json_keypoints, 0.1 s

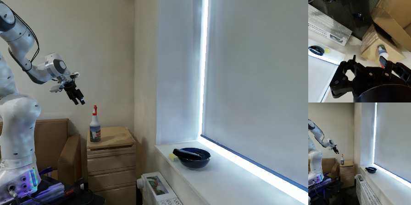R 459 157 360, 39 -21 -90, 27 96 -11, 89. Camera -391 -813 538, 89 45 -13, 45 -89 1
{"arm": {"points": [412.0, 182.4, 467.9, 444.3, 104.4, 366.6, 473.5, 208.9, 354.3]}}

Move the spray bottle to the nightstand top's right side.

{"arm": {"points": [439.2, 226.6, 446.8, 476.6, 142.1, 352.8, 515.3, 243.4, 340.5]}}
